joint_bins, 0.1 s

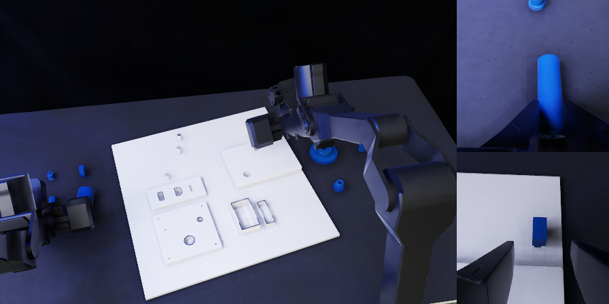R joints 2 114 72 -2 -9 -8, 519 -204 75, 71 18 -68, 25 -97 0, 34. L joints 5 100 34 22 0 0, 394 285 14, 73 6 -68, 9 -100 0, 12. Camera -109 -10 734, 65 -8 -76, -14 -99 -1

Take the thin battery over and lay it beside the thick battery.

129 135 129 135 130 130 103 128 128 128 128 128 128 21
